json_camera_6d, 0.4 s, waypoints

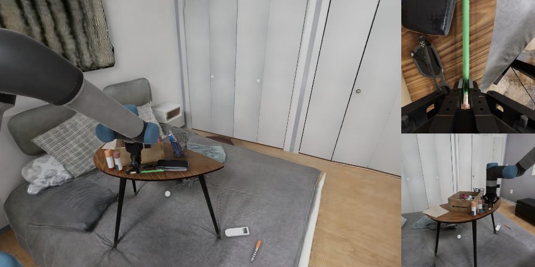R -288 167 955, 2 91 41, 10 41 -91, 6. Camera 572, -2 -91 -41
{"arm": {"position": [-0.288, 0.167, 0.955], "rotation": [0.995, -0.059, 0.081, 0.098, 0.405, -0.909], "gripper": 0.006}}

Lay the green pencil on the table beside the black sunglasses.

{"arm": {"position": [-0.288, 0.176, 0.958], "rotation": [0.995, -0.055, 0.082, 0.097, 0.401, -0.911], "gripper": 0.000}}
